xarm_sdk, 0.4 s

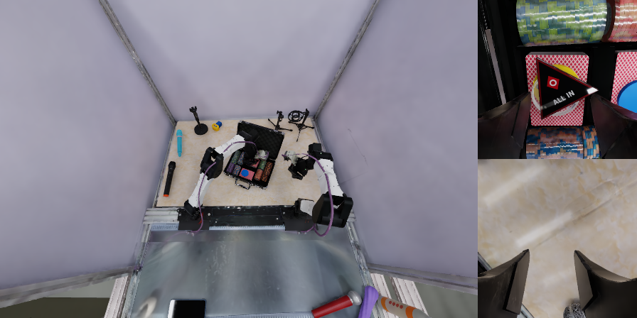R 212 -294 118, 23 43 -87, 88 -48 0, 53. L 343 -47 37, -20 -39 -90, -90 43 1, 72. Camera -167 5 978, 49 3 -87, -1 -100 -4
right.set_servo_cartesian([212.2, -293.8, 117.5, -180.0, -29.2, 61.3])
right.set_gripper_position(500)
left.set_servo_cartesian([343.2, -47.4, 37.4, 179.1, -26.1, -115.1])
left.set_gripper_position(677)

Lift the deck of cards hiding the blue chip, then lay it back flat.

right.set_servo_cartesian([212.1, -294.0, 117.5, -180.1, -29.1, 61.3])
right.set_gripper_position(497)
left.set_servo_cartesian([344.1, -48.4, 33.3, 179.4, -26.2, -115.3])
left.set_gripper_position(687)
